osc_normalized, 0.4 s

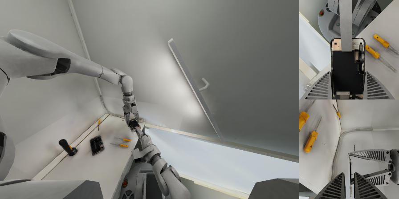R 301 117 96, 86 50 -10, 9 5 99, 19. L 361 154 103, -9 -5 -100, -50 87 0, 70. Base. Camera -118 27 597, 86 -1 -51, 0 -100 0

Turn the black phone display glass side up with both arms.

[0.003, 0.011, 0.005, 0.000, -0.003, 0.005, 0.95, -0.012, 0.001, -0.008, 0.002, 0.008, -0.001, -0.10, 0.000, 0.000, 0.000]
